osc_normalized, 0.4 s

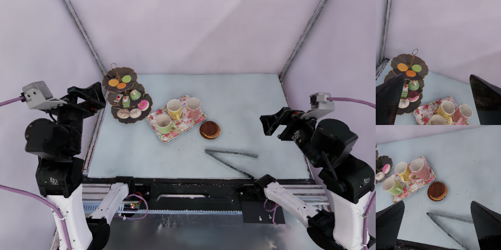R 155 -259 428, 95 20 -25, 12 -95 -30, 84. L 191 324 530, 98 15 16, 8 -93 36, 84. Camera -176 9 951, 51 2 -86, 1 -100 -2

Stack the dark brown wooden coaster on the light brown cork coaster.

[-0.006, -0.001, -0.012, -0.002, 0.016, 0.005, -1.00, 0.001, -0.008, 0.000, -0.001, 0.000, -0.014, -1.00]
